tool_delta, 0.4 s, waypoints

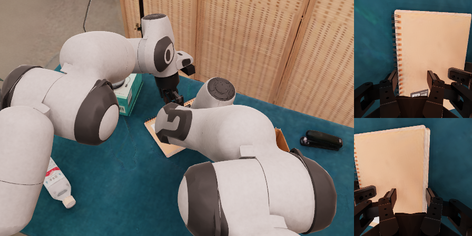R 46 974 672, -18 95 26, 50 32 -81, 50. L -11 975 764, 16 95 -27, 49 -31 -81, 50. Camera 1001, 0 80 60, 100 0 0

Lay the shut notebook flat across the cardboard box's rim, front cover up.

R499495502500501500499 L500502501501500500501
